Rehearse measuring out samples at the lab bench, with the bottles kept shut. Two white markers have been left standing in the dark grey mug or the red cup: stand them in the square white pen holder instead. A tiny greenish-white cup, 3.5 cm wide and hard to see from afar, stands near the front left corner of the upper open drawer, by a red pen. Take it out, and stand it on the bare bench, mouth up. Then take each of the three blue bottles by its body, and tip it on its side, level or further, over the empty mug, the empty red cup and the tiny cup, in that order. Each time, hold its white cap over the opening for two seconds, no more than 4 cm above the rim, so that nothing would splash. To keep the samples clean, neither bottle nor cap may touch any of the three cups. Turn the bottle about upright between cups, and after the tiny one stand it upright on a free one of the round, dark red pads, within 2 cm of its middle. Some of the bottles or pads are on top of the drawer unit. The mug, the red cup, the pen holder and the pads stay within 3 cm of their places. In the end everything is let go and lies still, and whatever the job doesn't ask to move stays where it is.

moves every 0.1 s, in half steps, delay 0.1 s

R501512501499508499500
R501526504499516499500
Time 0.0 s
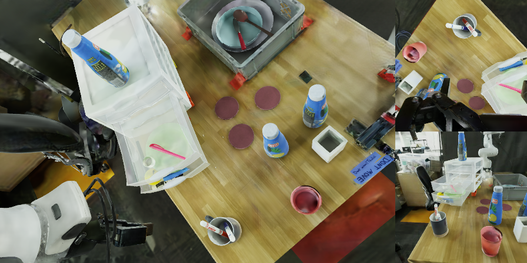C564 R422632254519598507403518519083e431563130

R504560510497540494500
R508588514497560492500
R516620518496578487460
R521640524496590482460
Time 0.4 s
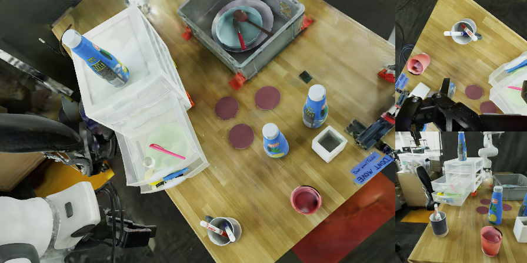C564 R421642254522598500411520541080e430562137

R525648523497598477460
R525650523499602476470
R523646523503602475478
R520642523504602473487
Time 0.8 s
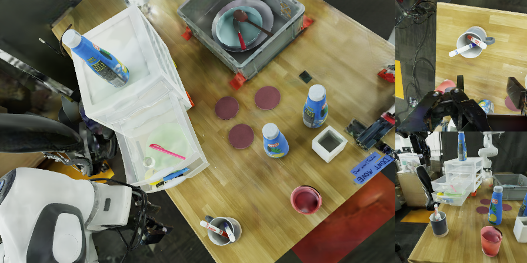C564 R425665255529595484445529578044e430562154

R511638523507602470500
R504638521508602469500
R506636514510584473500
R510634504508568477500
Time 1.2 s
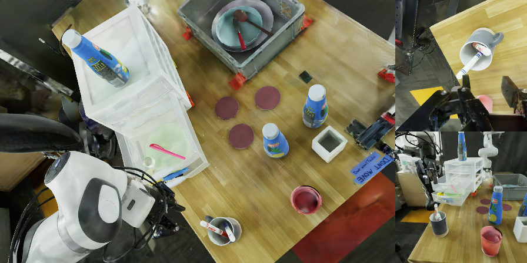C564 R427686256531591472494531595040e433566171

R514606500506542486500
R518576496504524490500
R517540500503512494500
R514514500504506496500
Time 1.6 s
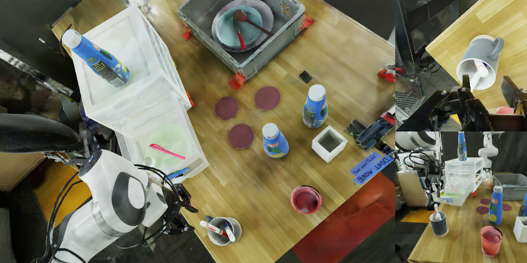C564 R427700255531589468511530595040e435570182

R510500501504504496500
R510496501
R510496501
R510496501
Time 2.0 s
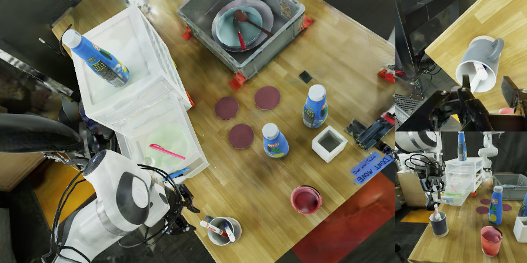C564 R428701255531589467514530594040e435571183

R508496500
R507496499
R504496499
R503496497
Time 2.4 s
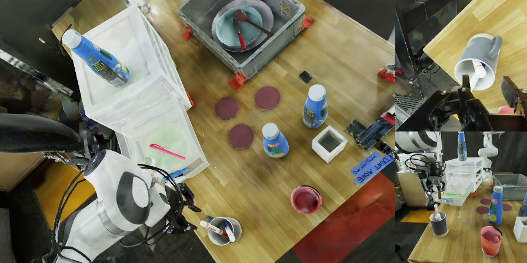C564 R429701256531589468514529595040e435571183

R501496496
R501498496
R500500497
R500500497
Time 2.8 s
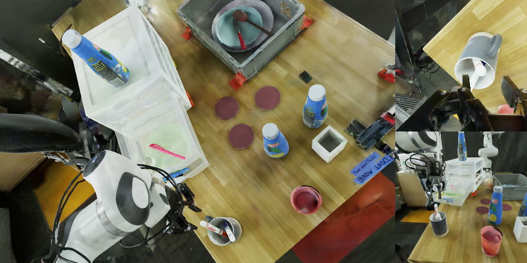C564 R429700256532589468514528595040e435571182

hold
hold
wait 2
R504516496503500506500
R508532492506500511500
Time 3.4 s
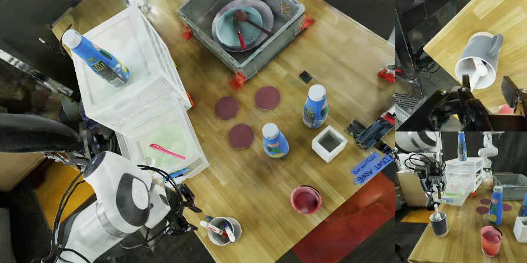C564 R429701256531590469514528595040e435571182

R514550483504500510500
R520558475500500508500
R518552476499500507500
R516544484
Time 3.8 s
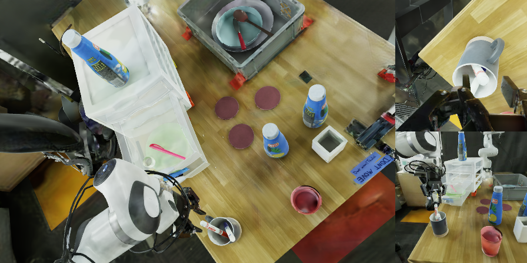C564 R431708253528591471514526596040e436571182

R510530493
R506520500
R501514504
R501512507
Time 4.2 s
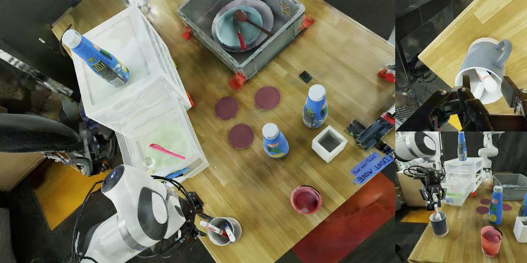C564 R432710251528592471514526596040e436571182

R503512506
R503510506
R500508506499498501460
R497504506499498501460
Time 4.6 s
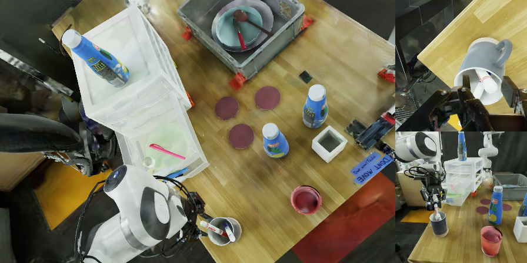C564 R433711251527592471514526596038e437571183

R494500506499498501463
R494498506500500500473
R497496503500500500481
R500498500499500499485
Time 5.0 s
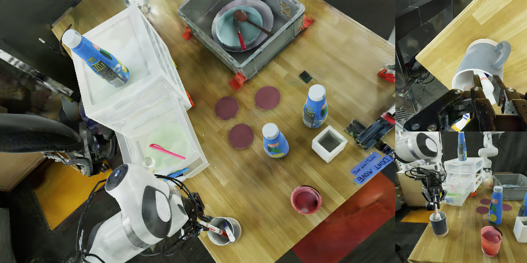C564 R432712252527592471513526596015e437571184

R499498499499500499485
R500498497499500499485
hold
R500498497
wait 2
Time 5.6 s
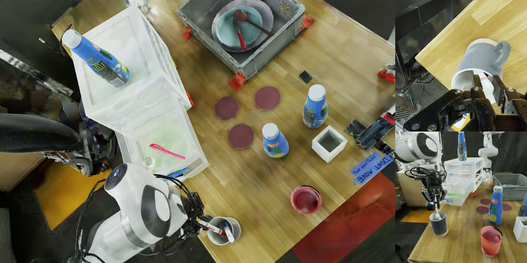C564 R432712252527592471512527596015e437572184

hold
hold
hold
R500484503
R500470506
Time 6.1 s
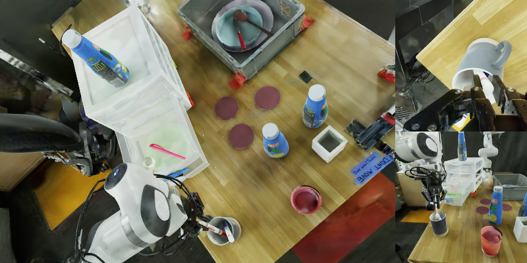C564 R432712252527592470513527595015e437572184

R499446510
R497424511
R494408511
R493398510
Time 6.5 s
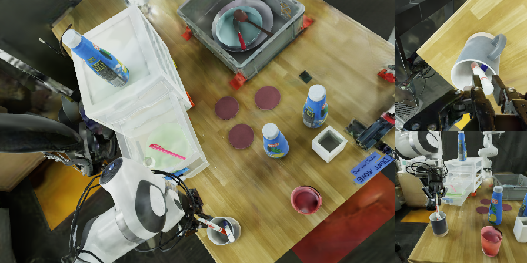C564 R433706254529591470513527595015e437571182

R493398510
R494400508
R511408517504506507490
R527416527507512507490
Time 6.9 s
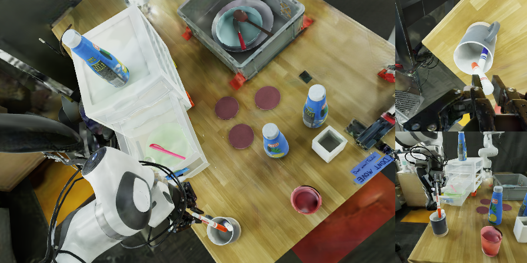C564 R433691258530591471514526596015e436568177

R569436547513522510490
R608456562517530511490
R640476575520536511490
R653492585524540513490
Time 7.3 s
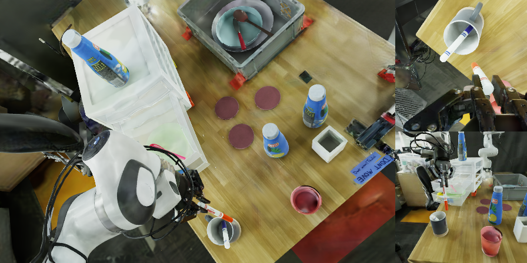C564 R444682265526593474523520595015e438567175

R653504596525542514490
R649512603527542516490
R647514607528542514490
R647512610528544514490
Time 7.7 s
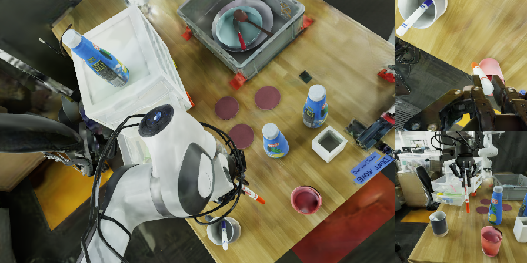C564 R470681276518596480543510590015e445570179

R649512612530544513490
R650510613528544511490
R653510616530546510490
R653512619530546510490
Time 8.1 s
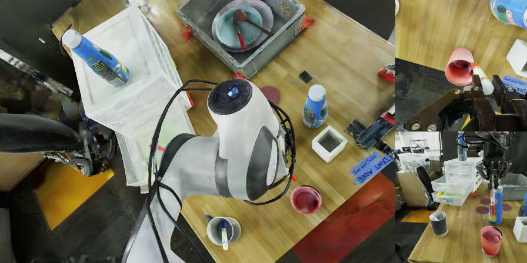C564 R497681291510599491562501578015e455577188

R639514610527542510490
R626516603525538508490
R593518585520530506490
R565518571517522506490
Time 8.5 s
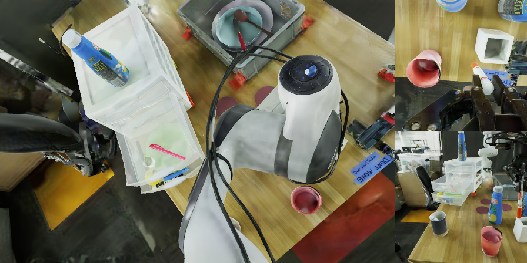C564 R517683303507600500575495566015e463586196

R533512552513514504490
R513506535508510503490
R503500525507508501490
R499498518506506503490
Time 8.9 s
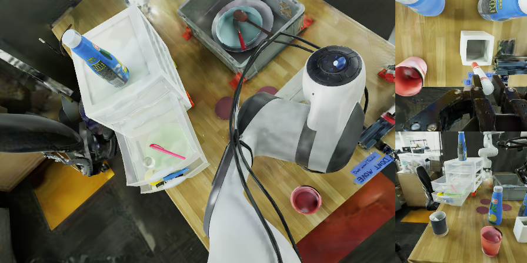C564 R521685307506600503578494562015e467591199

R497498514506504503490
R496498513504504501490
R497500508
R500502506
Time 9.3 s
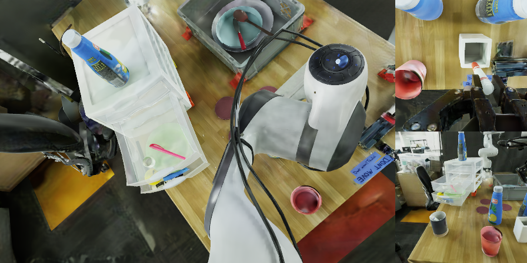C564 R521684308505600504579494561015e467591200

R500502506
R501502504
hold
hold
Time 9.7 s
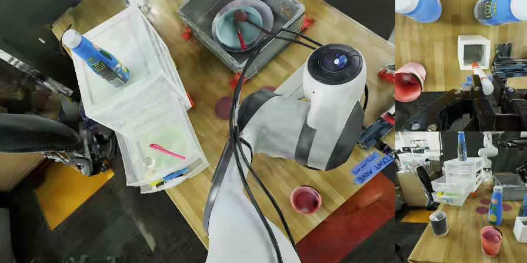C564 R521684309505600505579493560015e466591200

hold
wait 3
R500512503507500504490
R501526510513498507490
R500562506510498507490
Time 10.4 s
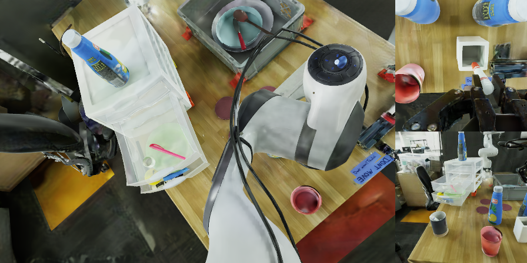C564 R521685311505600508580492559015e467592201

R499594496506496506490
R490614493
R482620493
R480602492
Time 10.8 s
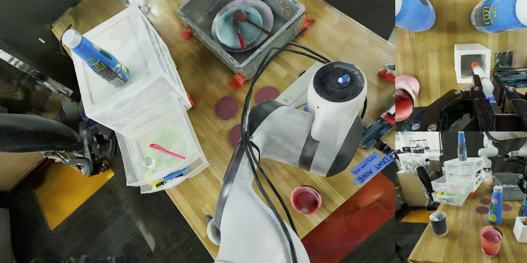C564 R521699312503599510580492559015e468596203

R479582493
R483556494
R486538494
R489518494
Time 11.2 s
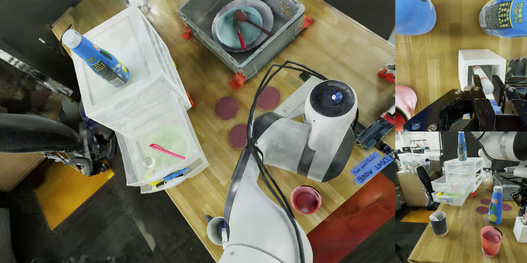C564 R519710311503599510580492559015e469600205

R490508493
R492500492
R492500492
R492498492500498500522
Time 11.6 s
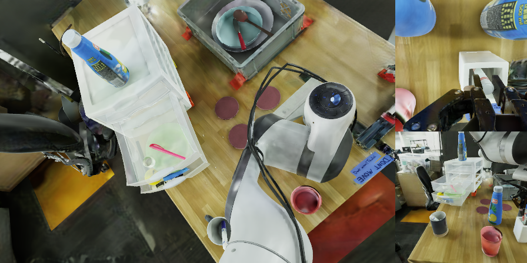C564 R519712312503599510580492559015e469600206

R492498492500498500522
R492498492500498500522
R493498490499498501513
R494494492499498501505
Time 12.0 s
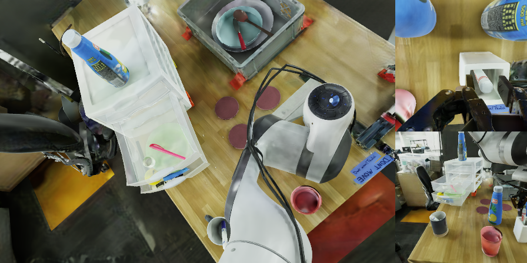C564 R519713312503599510580492560037e469600205

R496492493
R497492494
R499494496
R499498496
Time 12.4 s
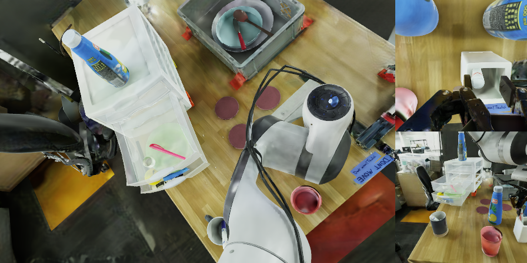C564 R518712311503599510579492560036e469599205

hold
hold
hold
hold
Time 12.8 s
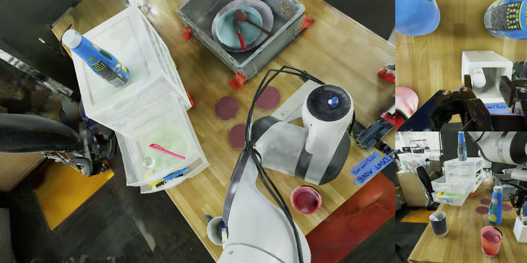C564 R518712311502599510579492560036e469599205

hold
R501486499
R501470499
R497446497
R493426493501502501500
R466422472507506513500
R439426448514510523500
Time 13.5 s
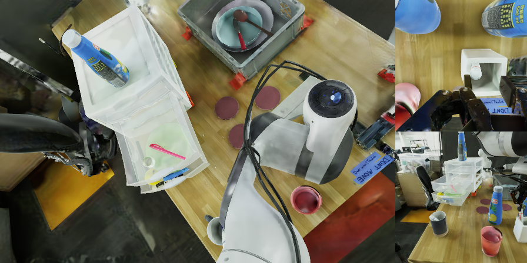C564 R518705310502599511580492560036e468595202

R404438410518514533500
R384444381523518537500
R370452359520516528500
R366456343517514520500
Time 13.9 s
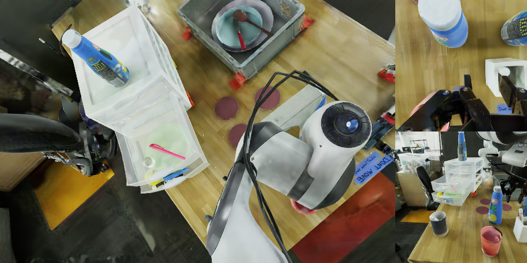C564 R503695299482596521585504553036e464581189

R364462333510510507500
R366464329507508499500
R368468332503504489500
R371470335501500482500
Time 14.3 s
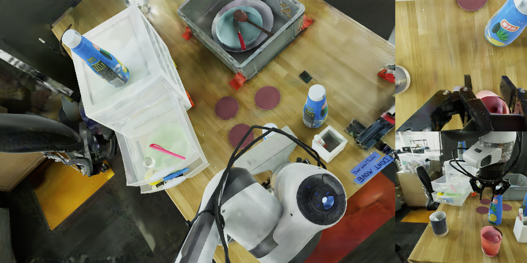C564 R484692280477594525586508551036e453569173

R371474340497496472500
R370476347496494467500
R371484357493494462500
R377492366491492458500
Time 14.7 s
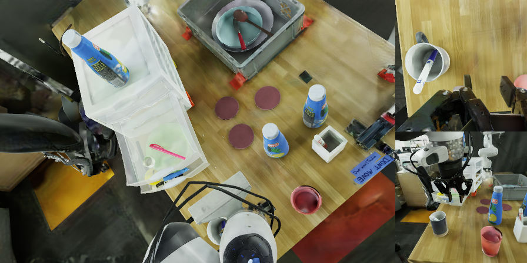C564 R460692254485597519584502555036e433562152

R402510391493492459500
R425526419496494462500
R460532458501496473500
R482534490504498482500
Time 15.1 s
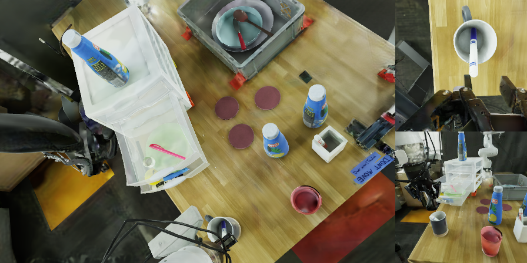C564 R447696238499599512580493559036e421563138

R494518514504500490500
R497504528506502494500
R496494535506502497500
R497490537506500497500
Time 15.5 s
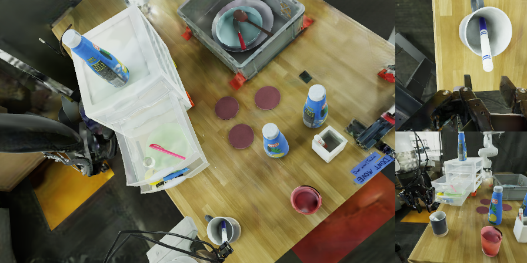C564 R446700233504599512580490560036e419563137

R496490535506500497500
R496490535506500497500
R494492531
R494494525
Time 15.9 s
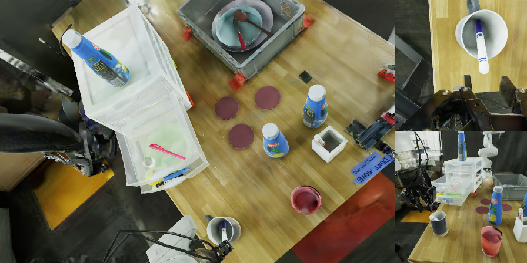C564 R446700236506599514580487559036e419563138

R497496517
R500498508
hold
hold
